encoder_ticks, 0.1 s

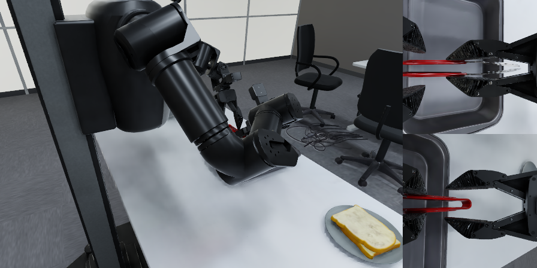R joints -26 -41 42 -110 -10 31 59, 388 -25 121, -1 74 -67, 100 1 1, 23. L joints -40 42 -56 -119 9 56 -55, 386 26 123, 0 -56 -83, -100 1 0, 44. Camera -149 -746 624, 39 78 -49, 89 -45 0
1757,1577,2521,797,1934,2403,2718,23,1592,2529,1416,697,2151,2683,1419,44

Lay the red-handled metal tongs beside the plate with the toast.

1757,1577,2521,797,1934,2403,2718,0,1584,2557,1438,667,2167,2696,1400,47
